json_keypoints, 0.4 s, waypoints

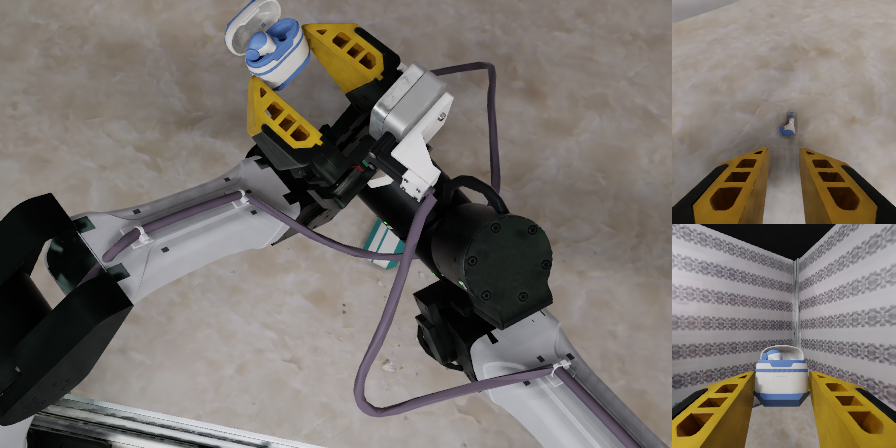R 346 46 375, 46 79 41, 87 -50 -1, 44. L 444 -52 49, 59 -38 -71, -54 -84 1, 22. Camera 154 -24 769, 23 4 -97, 19 -98 0
{"right": {"points": [291.6, -48.8, 325.8, 318.5, 62.0, 375.1, 374.2, 30.2, 374.5]}, "left": {"points": [373.3, -6.2, 134.3, 433.0, -70.2, 49.5, 455.7, -34.5, 49.1]}}

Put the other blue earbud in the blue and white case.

{"right": {"points": [290.6, -49.7, 327.0, 336.1, 50.0, 377.0, 353.4, 40.1, 376.9]}, "left": {"points": [379.8, -16.1, 141.5, 446.1, -80.2, 61.9, 467.8, -44.2, 62.1]}}
